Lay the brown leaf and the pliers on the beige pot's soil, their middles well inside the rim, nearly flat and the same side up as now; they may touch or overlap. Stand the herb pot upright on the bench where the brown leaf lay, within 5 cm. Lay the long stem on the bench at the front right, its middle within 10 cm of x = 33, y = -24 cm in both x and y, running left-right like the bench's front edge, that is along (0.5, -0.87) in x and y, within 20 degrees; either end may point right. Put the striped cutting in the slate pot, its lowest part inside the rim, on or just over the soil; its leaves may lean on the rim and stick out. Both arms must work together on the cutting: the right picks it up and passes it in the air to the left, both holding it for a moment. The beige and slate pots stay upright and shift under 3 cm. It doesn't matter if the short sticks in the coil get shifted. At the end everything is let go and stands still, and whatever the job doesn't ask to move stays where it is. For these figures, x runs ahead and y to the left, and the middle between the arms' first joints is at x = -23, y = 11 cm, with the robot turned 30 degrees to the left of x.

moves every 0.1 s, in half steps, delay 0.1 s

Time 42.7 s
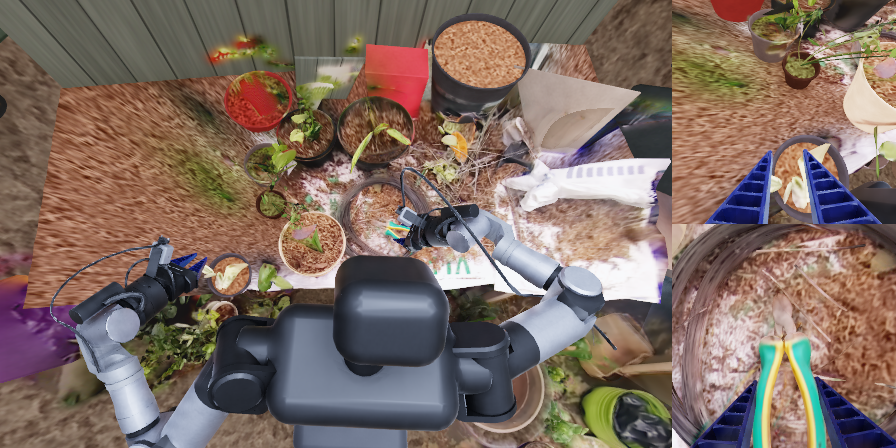C571 R548785340444579524545506589054e624699278 L411737310536561570592488463030e412712206

R480426498502488504490
R461410496505478506490
R449398495505474506490
R445394491505472506490
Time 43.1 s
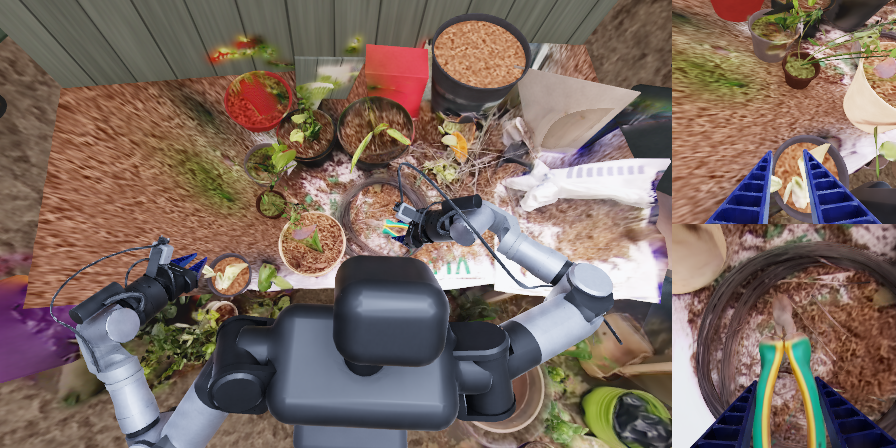C571 R542769338439578516533506594054e624694281 L411737310536561570592488463030e412712206

R435398490505468506490
R428406487505468506490e473498539
R410422482505468508490e460512548
R400438479505468508490
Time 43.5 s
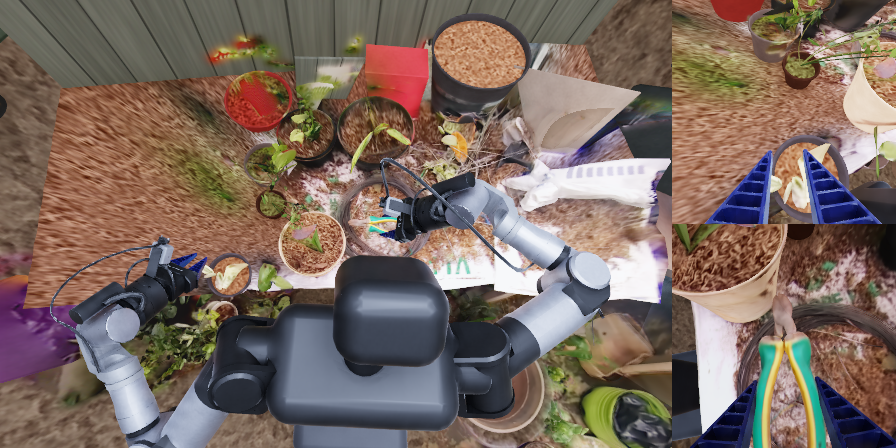C571 R527751335434575504510504599054e618692289 L411737310536561570592488463030e412712206

R395458476503470506490
R397472473503470506490
R401488471503472506490
R405494473502474504490
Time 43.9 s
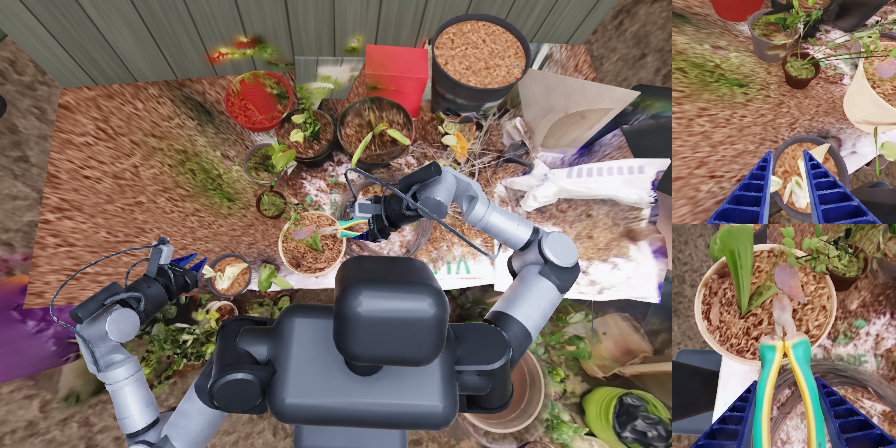C571 R504745329431572490488502599054e605695300 L411737310536561570592488463030e412712206

R411502470500474504490
R413504470502476504490e423528531
R433514476500482502490e438528520
R446514483500486504490
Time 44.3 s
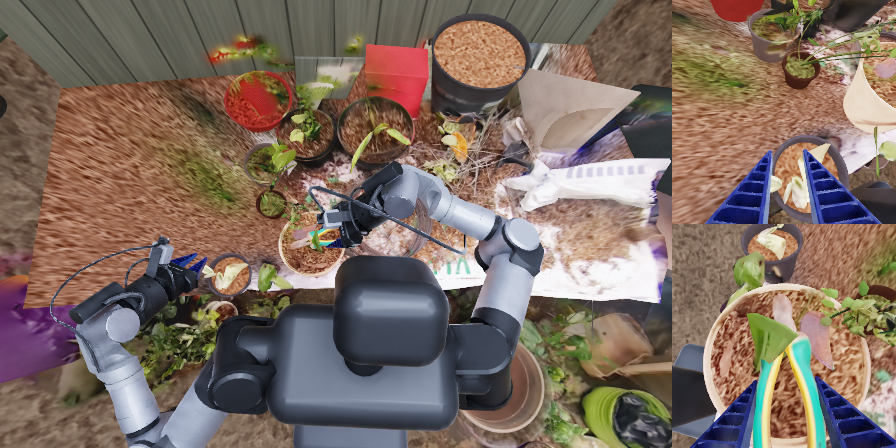C571 R487747323432571479470500595054e592700306 L411737310536561570592488463030e412712206

R475522494500494502490
R492524497
R498514502
R496500500
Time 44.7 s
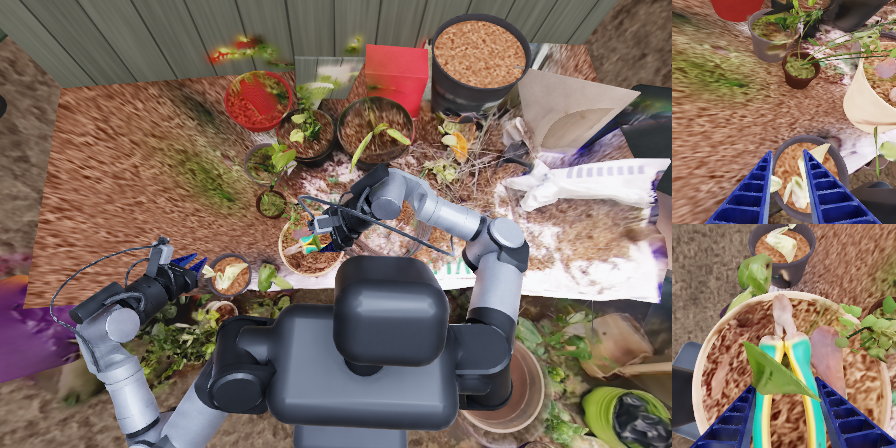C571 R485752322434571477468501595054e588702307 L411737310536561570592488463030e412712206

R494494501
R494494501
R496494500
R498496500
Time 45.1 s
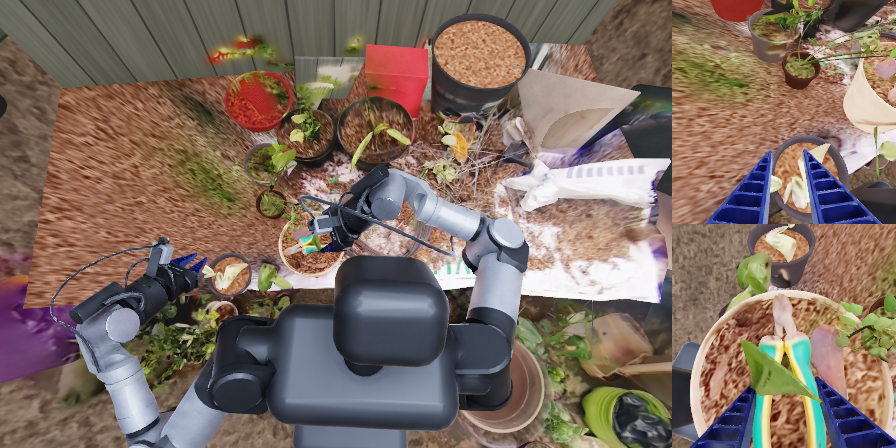C571 R484751322433571477468500595054e588703307 L411737310536561570592488463030e412712206

R498496500
hold
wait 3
R500500502500500500514
R500500502500500500512
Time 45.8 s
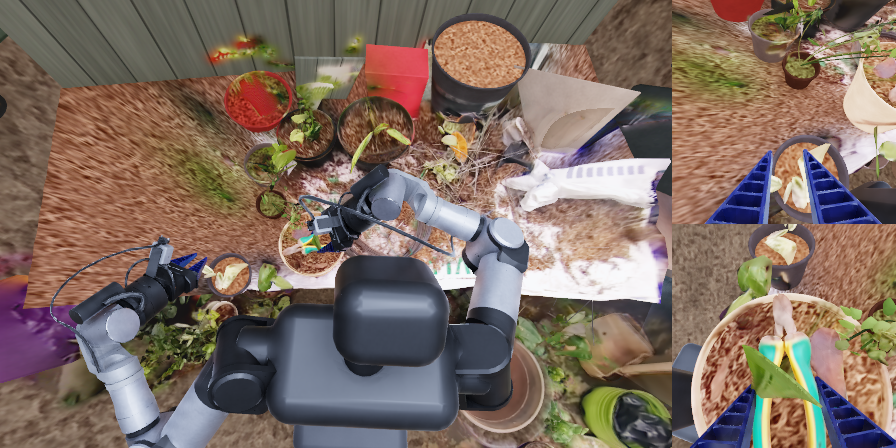C571 R484751322433570477468500595055e588703307 L411737310536561570592488463030e412712206

R500500500500500500509
hold
hold
hold
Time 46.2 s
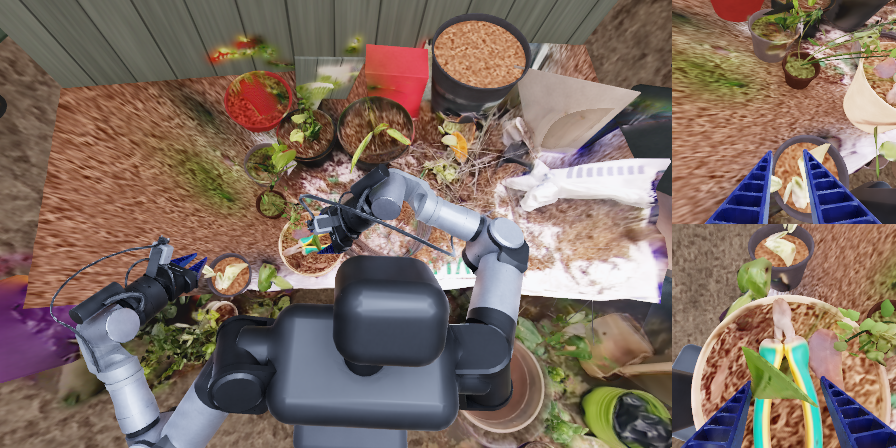C571 R484751322432570477468500595064e589702307 L411737310536561570592488463030e411712207

R514488505 L508504517
R529472509 L515510533
R556460523500508498500 L529518556498504498500
R573456529500516496500 L537524571
R590468540501532494500 L544528588498504498500
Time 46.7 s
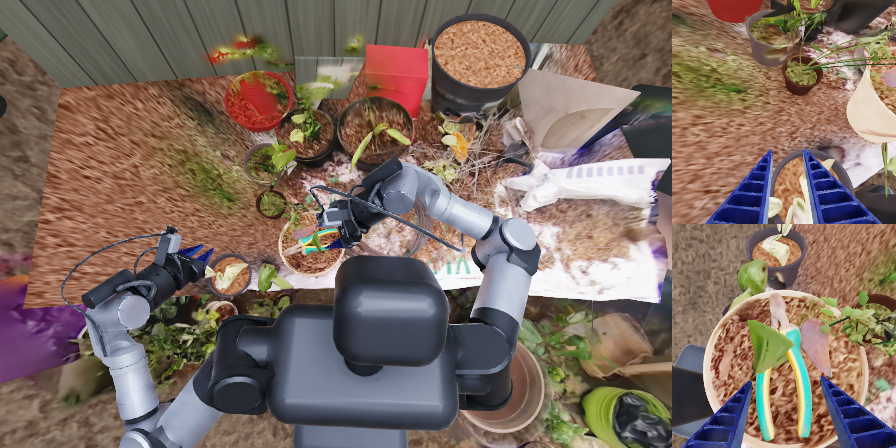C571 R494743327431570482474500597064e596698304 L415741321537562570592487463030e407713215

R597480545499542492500 L551532596498506498500
R599482549499546494500 L551536598498506498500
R597480551501548494500e568482449 L549540598498506496500
R593484548501544494500e554484455 L549548594498506496500
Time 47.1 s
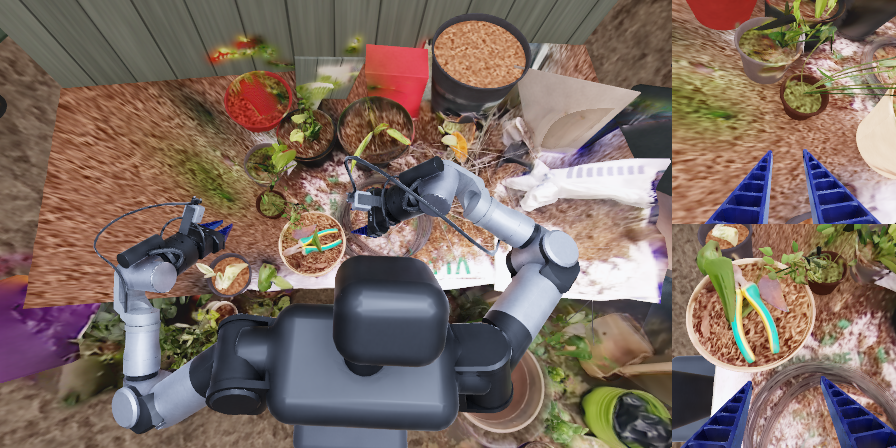C571 R515739338433574505509501600064e611692297 L425748341540562567590485460030e401717232

R586486540499540494500 L545556590
R569488534499532494500 L537554575496504498500
R549490526502524496500 L532548561496504496500
R530494515502516498500 L520534544e518522546
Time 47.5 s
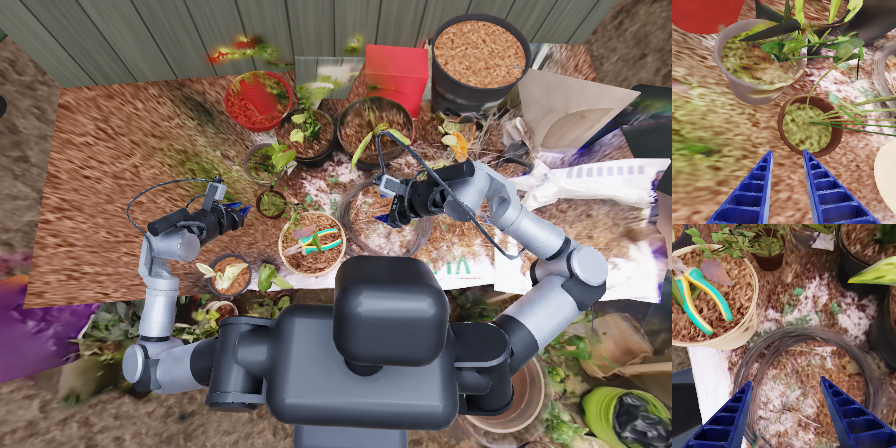C571 R529736345439576521533500594064e619688290 L433759358543563565589483458030e401721247

R519496508500508498500 L515524529
R509498505 L507512513
R504500502 L502504504
hold
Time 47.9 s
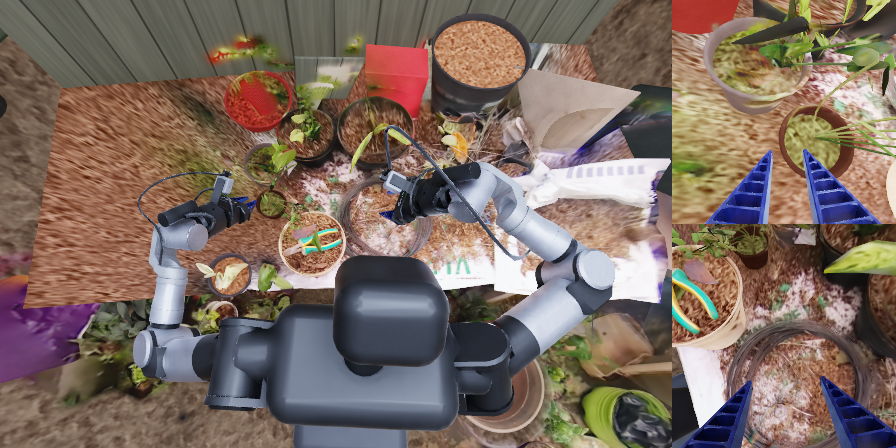C571 R531736346440577523536500593064e620687288 L435762361543563564589482458030e403724253

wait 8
L505514508
L509528515
L514534517
L514534519
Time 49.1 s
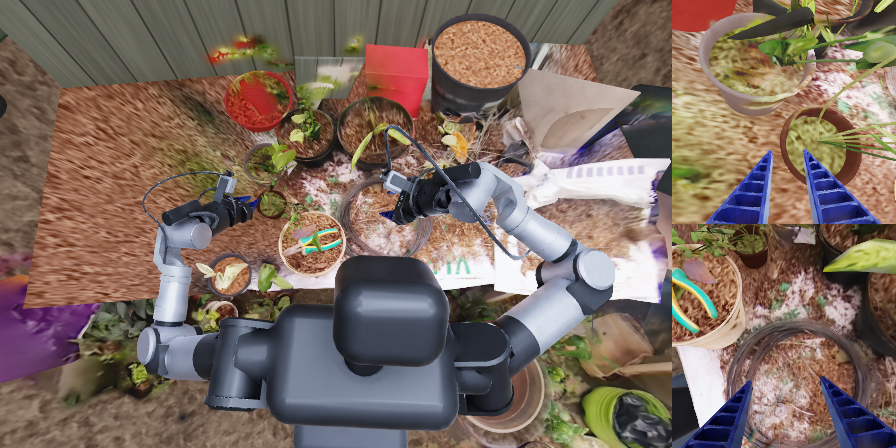C571 R532736346440577523537500593064e620687288 L437767364543563565589483458030e405725255

L511530515
L509526511
L505524510
L505522508
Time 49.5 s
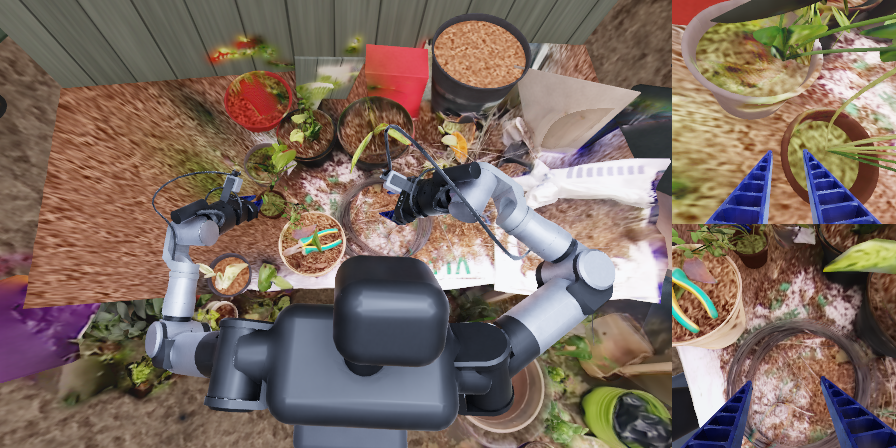C571 R532736346440577523537500593064e620687288 L439773367543563565589482458030e407728257

L502512504500500500470
L502502500500500500470
L500500500500500500484
L500500500500500500490
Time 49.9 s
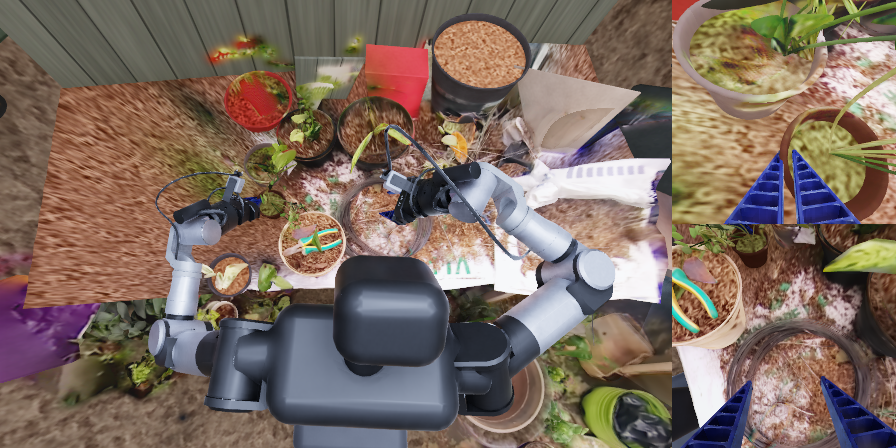C571 R532736346440577523537500593064e620686288 L439774367543563565589483458011e408728258

L500500500500500500490
L500500500500500500490
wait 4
R514500501500504500500 L502474500
R528502501500510500500 L502448500
R536502503500514502500 L537430509502506500490
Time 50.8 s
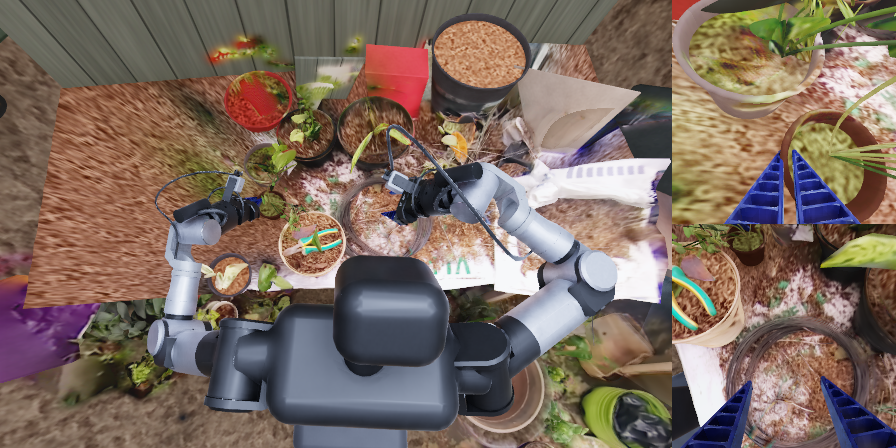C571 R535736346442577525540501592064e622685286 L439770366543564564589482458010e408727259

R541500504502516502500 L574430515502510500491
R567502506502524502500 L608444520502514500491
R589502508502532502500 L622462521502516500491
R607506506500538500500 L632470516502518498491
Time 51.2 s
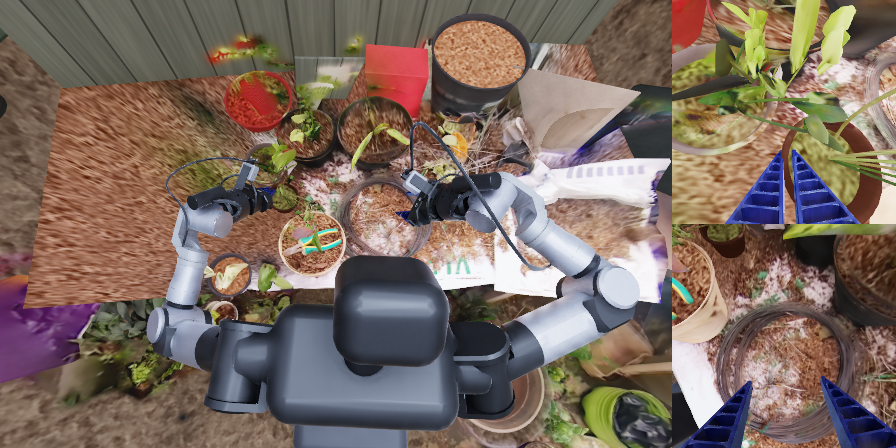C571 R550737347447577536556500583064e628679275 L458760370548564560586482451010e410726267

R613506503500540500500 L630470514502518498491
R617506505500540500500 L629474502500516498491
R617506505502540500500 L630478494500516498491
R619506505502542500500 L631486480502518500491
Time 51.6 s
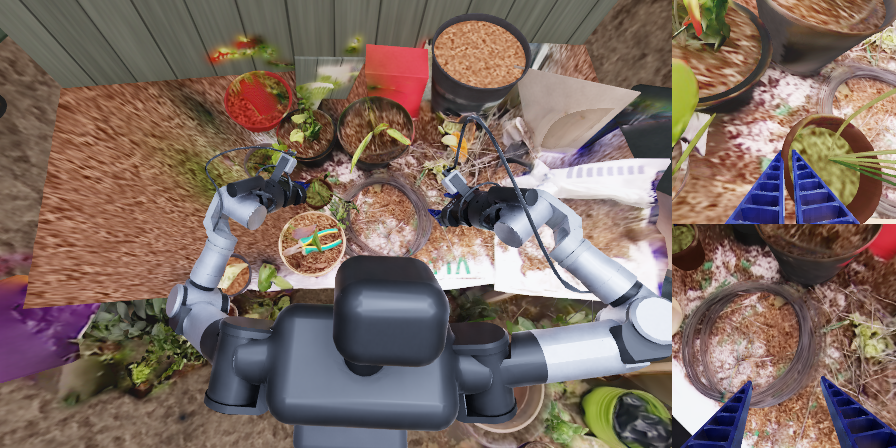C571 R574737348460577550578500563064e632665261 L485756371555564554579481442010e418729279

R619508503500542500500 L628488472502518500491
R621510505500542500500 L625492460500518498491
R623510505500542500500 L622494456500516498491
R623508505500542500500 L620500449500516498491
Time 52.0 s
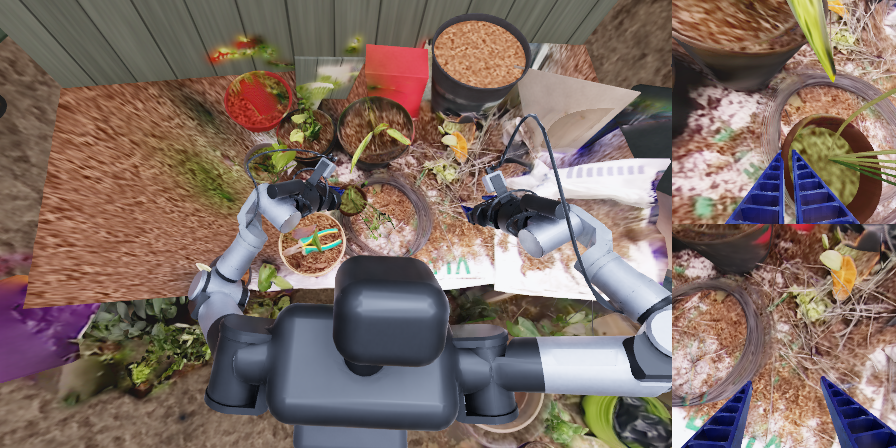C571 R599739349477577560593500536064e630651253 L511755363561564547572481433010e430732285

R623508505500542500500e482460500 L619500443500516498491
R623506505502542500500e484470505 L617502441500516498491
R623506507502542500500 L619502441500516498491
R607506506500536500500 L615504441500516498491
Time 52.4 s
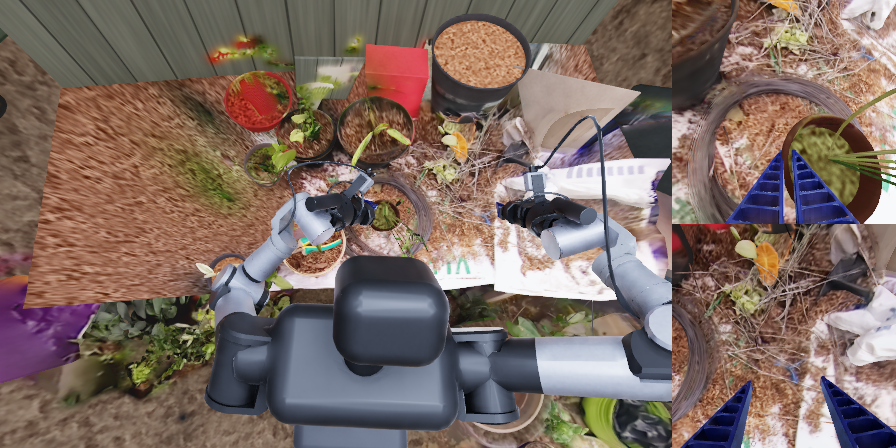C571 R625740350496577564600501505064e627645253 L535756352566563540564480426010e443735287

R595504505500530498500 L615504441500516500491
R560504502500520498500 L611508445500514500491
R534502501502510500500 L610510448500514498491e553484525
R520502500500506500500 L597520459500510498491e541480528
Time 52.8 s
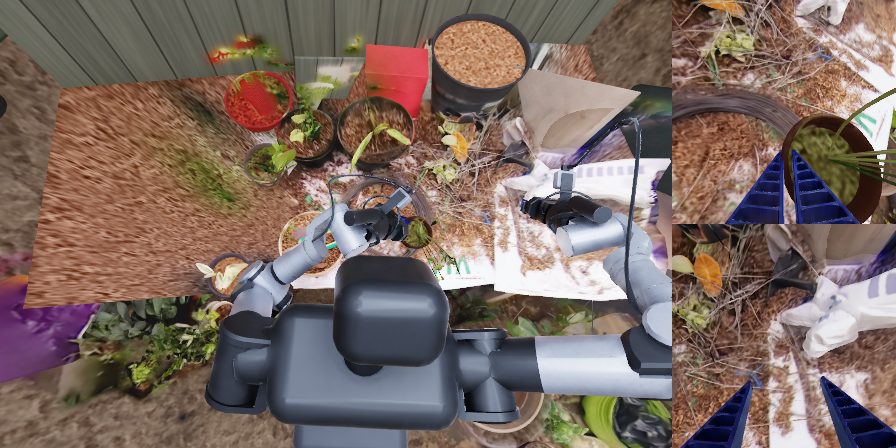C571 R638741350507577564599500489064e628646253 L559758340571563532556479420010e457735289

R520502502500508500500 L587528468500508500491
R518502502500506500500 L578538475
R520502500500506500500 L571542481
R512502501 L551542489e528482517
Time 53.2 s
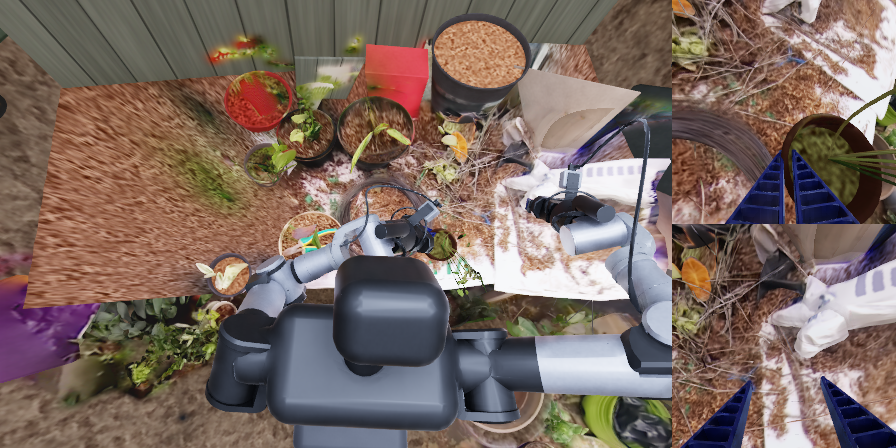C571 R642740351510577563599500484064e628647253 L576766334572563530553479418010e466733291

R504502500 L539540492e516476525
L518532500
L508524497
L502508502
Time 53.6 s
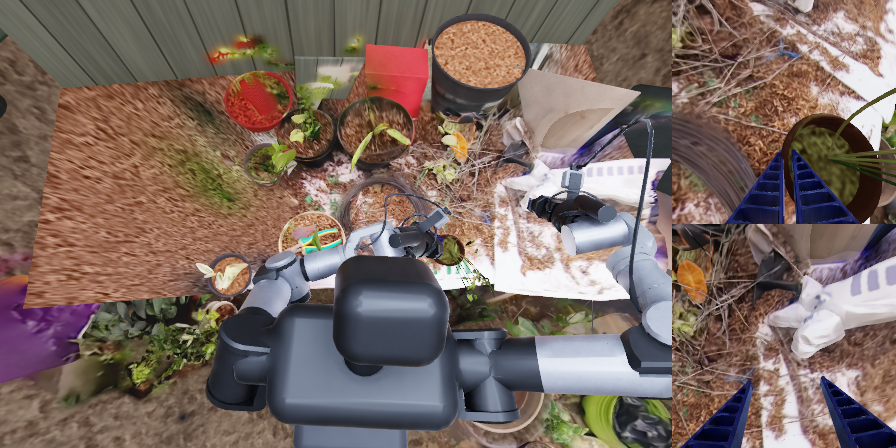C571 R643741351510577563599500483064e628647254 L581773333572563530553479418010e469731293

Le495490513
Le495490514
hold
hold
